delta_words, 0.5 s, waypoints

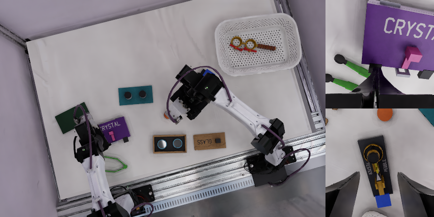R 97 1170 133, -34 91 -25, -70 -6 71, 53. L -243 1264 -33, -10 97 20, 87 -1 50, 0. Camera 1322, 0 100 9, 100 0 0

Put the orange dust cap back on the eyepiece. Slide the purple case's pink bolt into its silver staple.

R left 49 down 62 near 29 tipaway 2 ccw 6 tipright 3 open 1 L right 10 up 17 away 28 tipaway 2 cw 4 tipleft 1
